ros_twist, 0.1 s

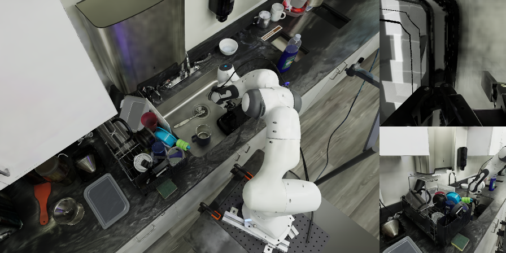R 491 -405 -107, -17 1 -99, 98 -11 -17, 39. Camera 98 344 1251, 31 -33 -89, -74 -67 -1

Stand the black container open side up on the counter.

twist: {linear: {x: -0.019, y: 0.002, z: 0.054}, angular: {x: -0.04, y: 0.44, z: 0.02}}
gripper: {position: 0.038}
